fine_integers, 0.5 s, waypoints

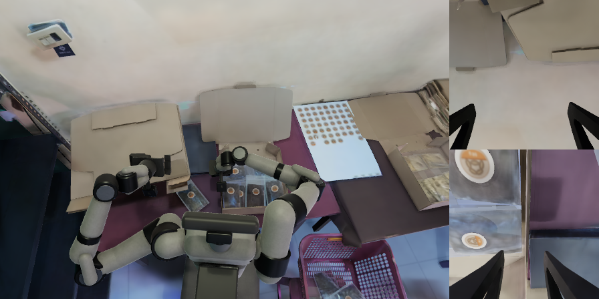R 379 31 118, 17 2 -98, -12 99 0, 38. L 281 252 415, 79 -3 -61, 0 100 -4, 89. Camera -181 -17 1263, 51 3 -86, 7 -100 1
37883,3078,11814,-1776,29614,104,3776,28055,25206,41537,-186,22257,-461,8907

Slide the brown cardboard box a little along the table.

37532,3196,7672,-1822,29717,158,3766,28055,25206,41536,-186,22258,-460,8972
